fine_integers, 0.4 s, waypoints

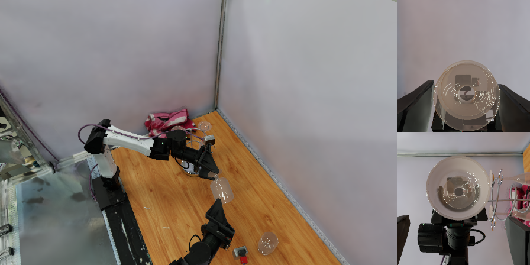R 314 -161 353, 88 47 -1, -2 0 -100, 92. L 381 -34 355, 64 -77 -3, 0 -5 100, 56. Camera 88 -442 1174, 31 57 -76, 88 -47 0
31418,-16128,35346,-14097,8533,-8240,9217,38075,-3360,35512,15456,5298,5606,5621

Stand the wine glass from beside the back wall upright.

33961,-14152,35339,-13812,8704,-8223,9296,38108,-3384,35421,15471,5308,5597,1576
